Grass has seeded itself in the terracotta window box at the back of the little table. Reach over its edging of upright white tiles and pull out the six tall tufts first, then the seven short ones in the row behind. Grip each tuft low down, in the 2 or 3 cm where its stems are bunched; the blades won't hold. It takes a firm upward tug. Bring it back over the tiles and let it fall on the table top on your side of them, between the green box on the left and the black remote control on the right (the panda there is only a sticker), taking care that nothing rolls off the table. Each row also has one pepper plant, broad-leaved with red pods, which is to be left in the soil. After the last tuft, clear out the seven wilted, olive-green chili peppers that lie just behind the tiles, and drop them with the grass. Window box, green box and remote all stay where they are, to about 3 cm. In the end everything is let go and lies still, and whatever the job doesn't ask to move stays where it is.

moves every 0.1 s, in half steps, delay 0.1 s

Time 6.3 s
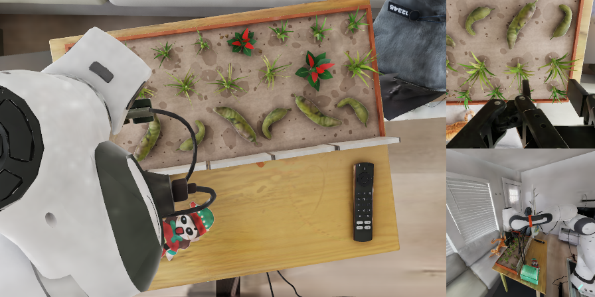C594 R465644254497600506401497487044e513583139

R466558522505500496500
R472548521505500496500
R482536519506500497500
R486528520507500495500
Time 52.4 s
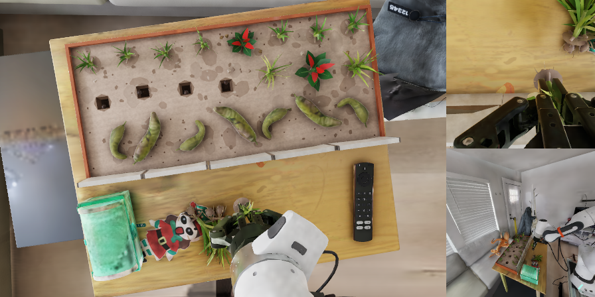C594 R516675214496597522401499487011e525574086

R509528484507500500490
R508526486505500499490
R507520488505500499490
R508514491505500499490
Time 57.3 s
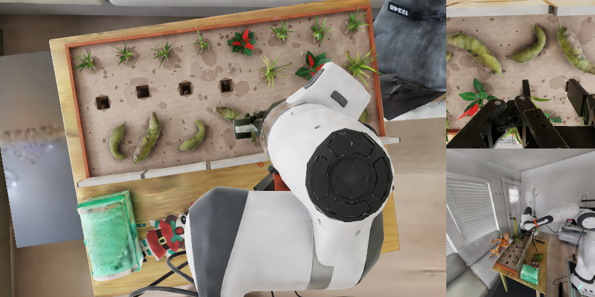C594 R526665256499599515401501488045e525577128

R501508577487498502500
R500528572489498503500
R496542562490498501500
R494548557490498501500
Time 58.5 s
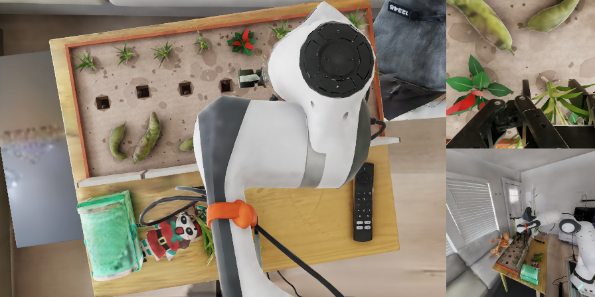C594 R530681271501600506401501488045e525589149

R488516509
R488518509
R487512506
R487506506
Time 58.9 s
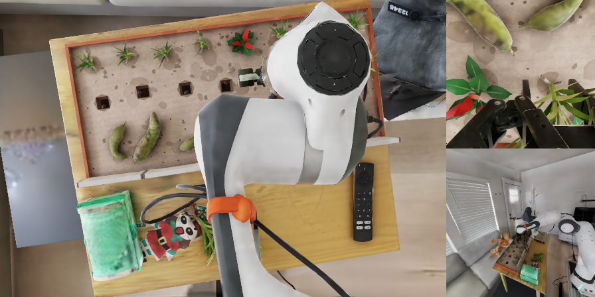C594 R530684272501600506401501488045e525590150

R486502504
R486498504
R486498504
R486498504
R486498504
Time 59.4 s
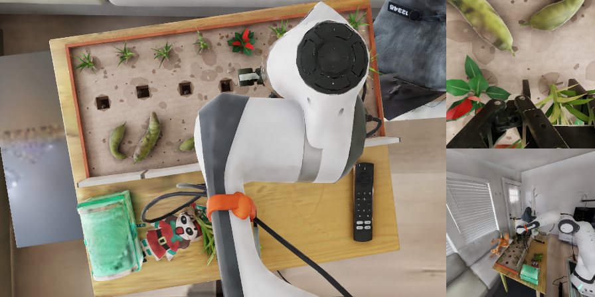C594 R530685272501600506401502488045e525590151

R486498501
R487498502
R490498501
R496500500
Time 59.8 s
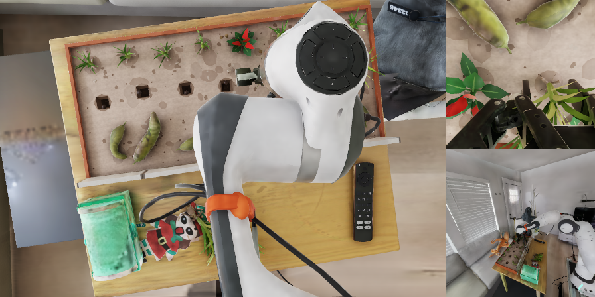C594 R528685272500600507401501487045e525590151

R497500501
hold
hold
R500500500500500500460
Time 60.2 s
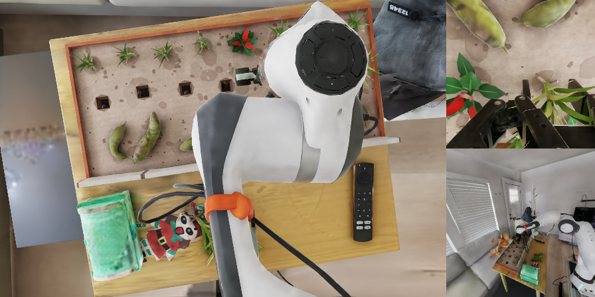C594 R528685272499600507401500487045e525590151

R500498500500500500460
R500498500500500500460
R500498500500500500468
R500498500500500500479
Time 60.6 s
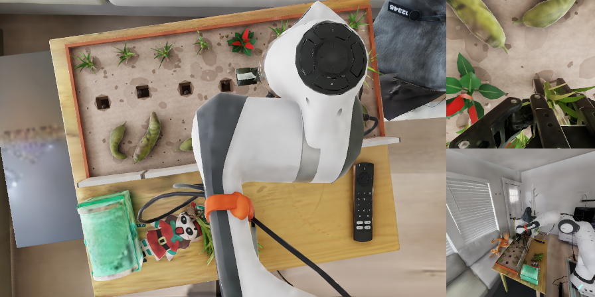C594 R528685272499600507401500487021e525590151

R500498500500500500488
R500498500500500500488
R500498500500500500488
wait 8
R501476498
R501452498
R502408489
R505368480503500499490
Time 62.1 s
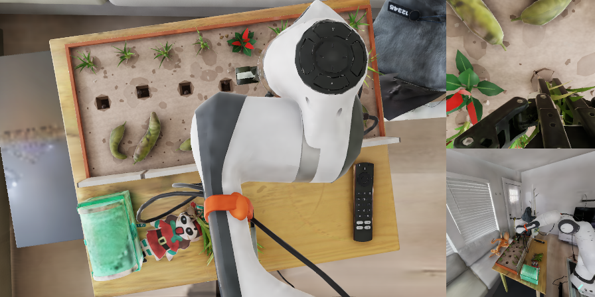C594 R527683273499600507401500487011e525589150

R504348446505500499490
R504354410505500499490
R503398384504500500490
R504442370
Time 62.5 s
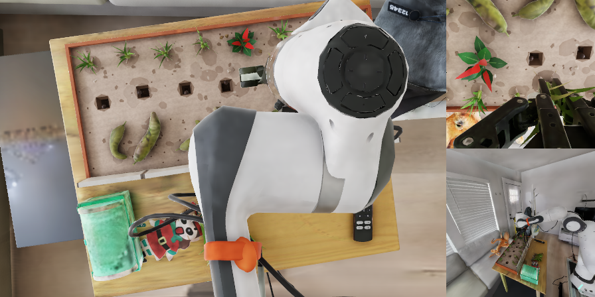C594 R527664271498599511401500487011e525585144

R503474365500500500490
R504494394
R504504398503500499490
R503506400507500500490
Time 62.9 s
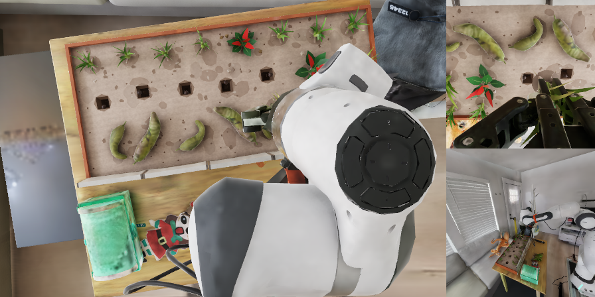C594 R527654255498599513401499487011e525577126

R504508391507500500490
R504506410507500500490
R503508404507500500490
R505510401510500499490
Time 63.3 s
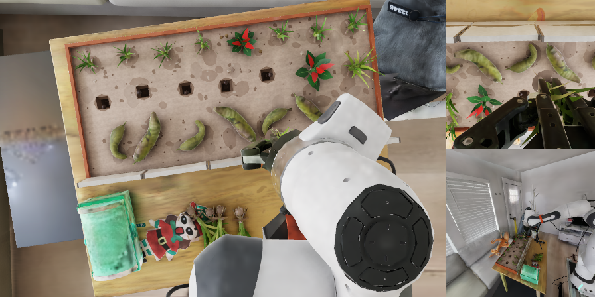C594 R527654243497599515401499487011e525574113

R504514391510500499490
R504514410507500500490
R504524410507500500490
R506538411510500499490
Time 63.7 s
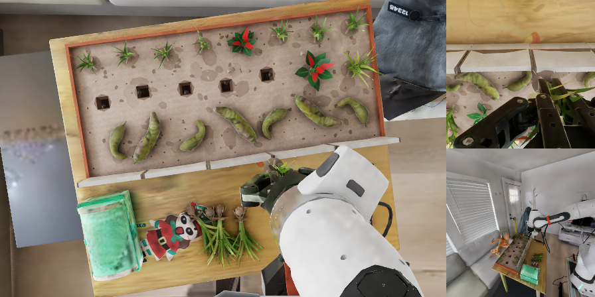C594 R526655233497598518401499487011e525573102

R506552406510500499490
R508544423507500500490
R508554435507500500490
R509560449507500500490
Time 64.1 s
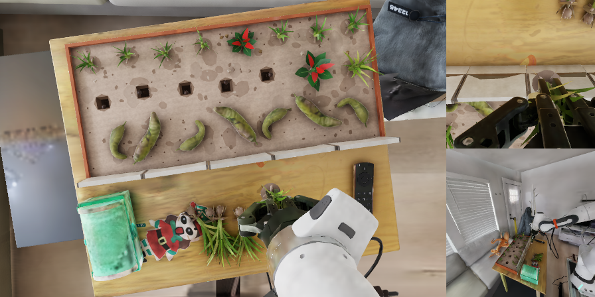C594 R526661221497598521401499487011e525573090

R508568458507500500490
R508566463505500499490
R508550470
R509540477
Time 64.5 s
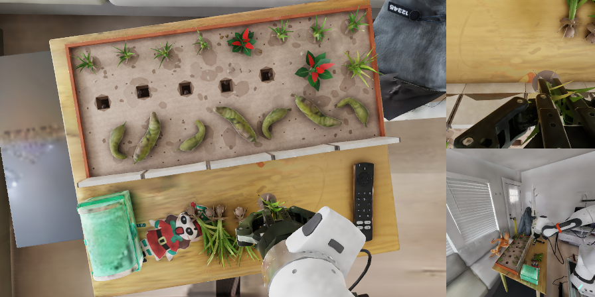C594 R526670216497597523401500487011e525574086

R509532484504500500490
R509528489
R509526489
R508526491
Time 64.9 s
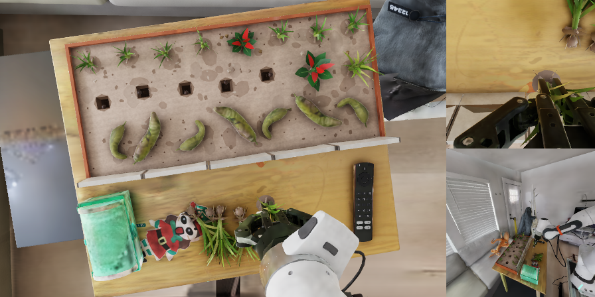C594 R526674214497597524401500487011e525574085

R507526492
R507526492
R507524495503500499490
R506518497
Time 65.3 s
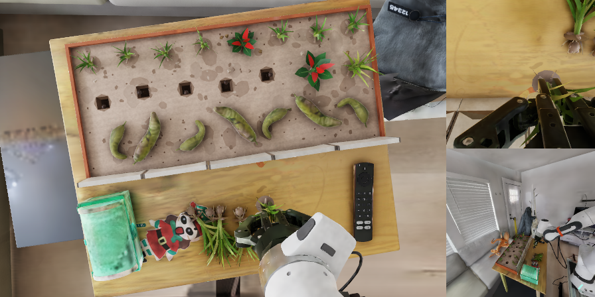C594 R526677214497597524401500487011e525574085

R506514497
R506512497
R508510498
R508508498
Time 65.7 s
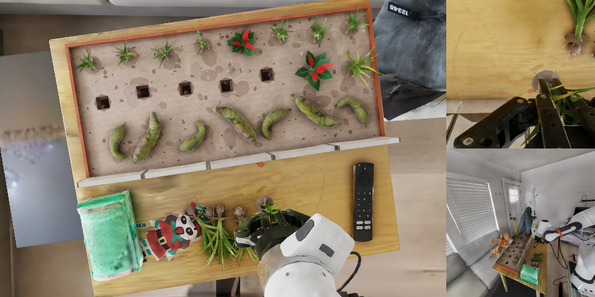C594 R526678213497597525401500487011e525574085

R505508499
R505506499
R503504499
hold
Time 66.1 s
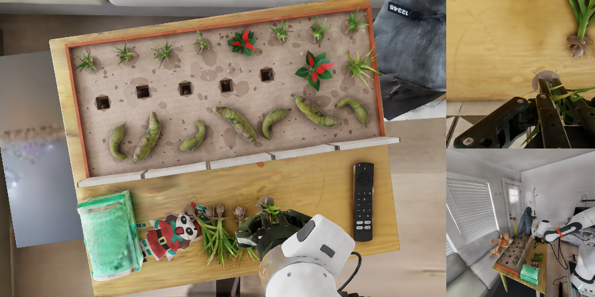C594 R526679213497597525401500487011e525574085

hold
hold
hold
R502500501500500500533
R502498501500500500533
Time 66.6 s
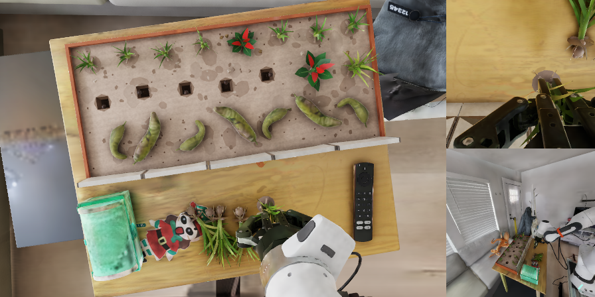C594 R527679213497597525401500487011e525574085

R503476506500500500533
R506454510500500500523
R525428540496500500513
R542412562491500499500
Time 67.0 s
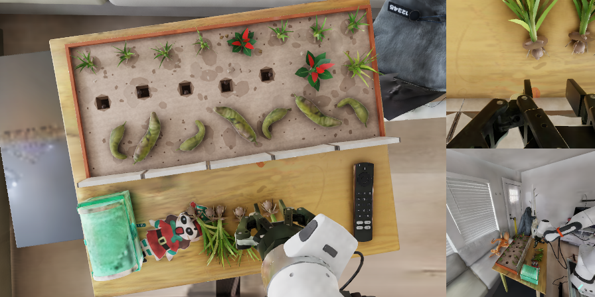C594 R527676215497596527401500487043e525574086

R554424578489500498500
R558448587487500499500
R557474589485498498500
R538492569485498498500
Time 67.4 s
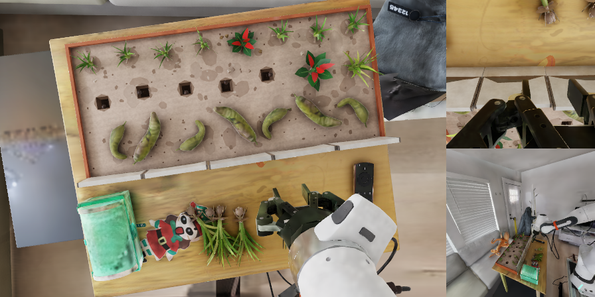C594 R535665224497596526401500487045e526573091

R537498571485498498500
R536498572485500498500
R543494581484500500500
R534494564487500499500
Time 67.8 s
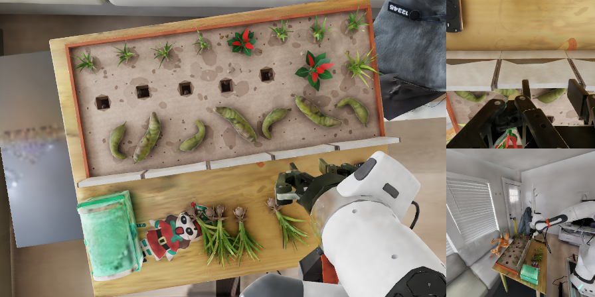C594 R541665234498597523401501487045e527573104

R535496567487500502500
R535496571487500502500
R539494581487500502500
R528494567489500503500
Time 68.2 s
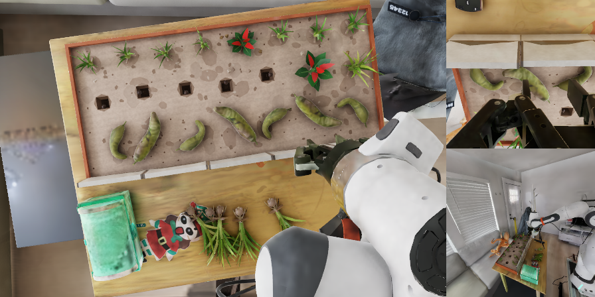C594 R548665244500598519401502487045e528574116

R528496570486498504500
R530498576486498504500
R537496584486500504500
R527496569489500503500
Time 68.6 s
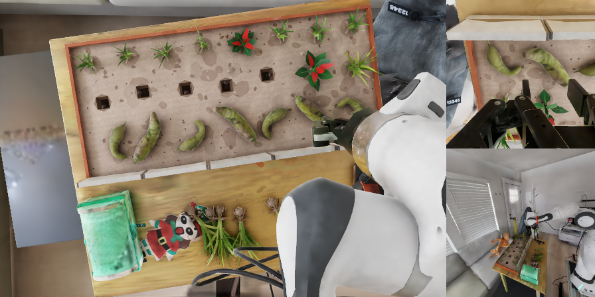C594 R555665253500599516401502487045e529577127

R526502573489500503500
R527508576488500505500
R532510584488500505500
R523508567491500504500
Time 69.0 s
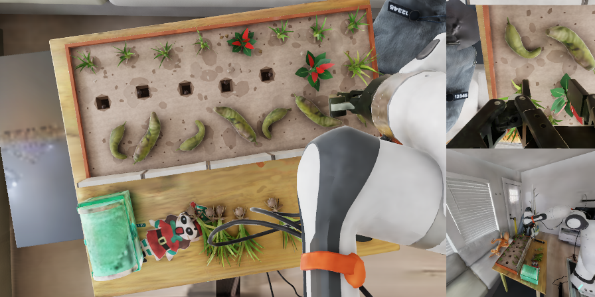C594 R561666263501599512401503487045e531583139

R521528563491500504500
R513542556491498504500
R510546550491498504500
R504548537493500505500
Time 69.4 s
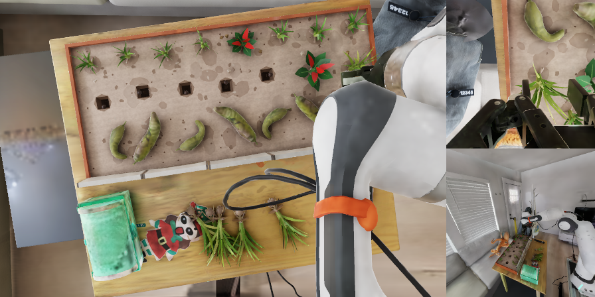C594 R566671271501599510401503487045e533589149

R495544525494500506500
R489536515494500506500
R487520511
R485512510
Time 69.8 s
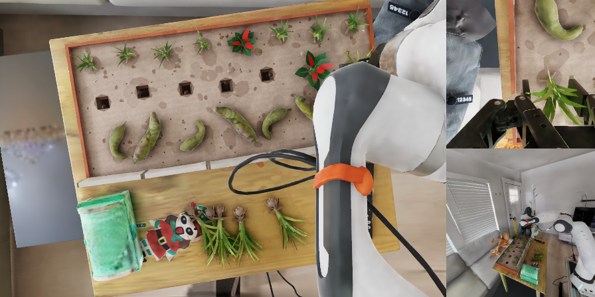C594 R568680273501600507401502487045e534594155

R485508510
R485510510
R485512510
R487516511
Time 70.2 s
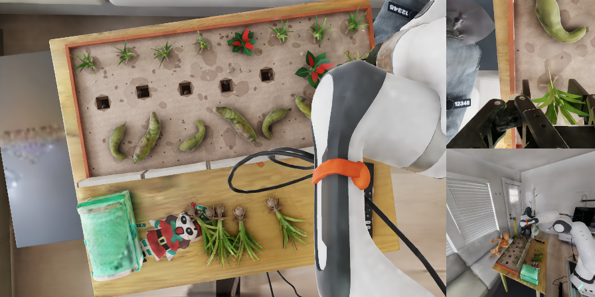C594 R568682273501600506401502487045e534595156

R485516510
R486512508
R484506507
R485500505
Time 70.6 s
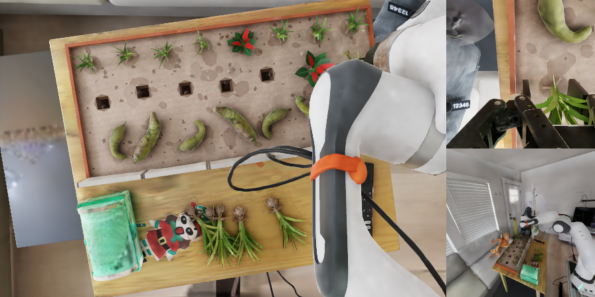C594 R568684274501600506401502487045e534596156

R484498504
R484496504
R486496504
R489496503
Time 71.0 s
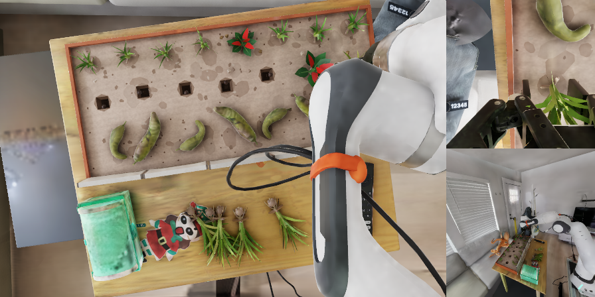C594 R567685274500600506401501487045e534596157

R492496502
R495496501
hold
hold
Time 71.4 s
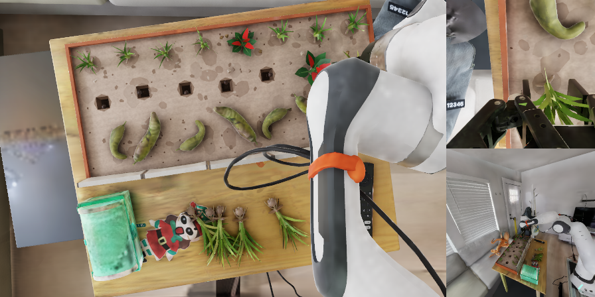C594 R566685275499600506401500486045e534596157

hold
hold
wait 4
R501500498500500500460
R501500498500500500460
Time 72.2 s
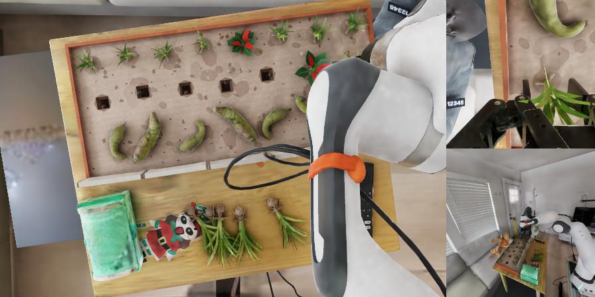C594 R566684275499600507401500486043e534596157

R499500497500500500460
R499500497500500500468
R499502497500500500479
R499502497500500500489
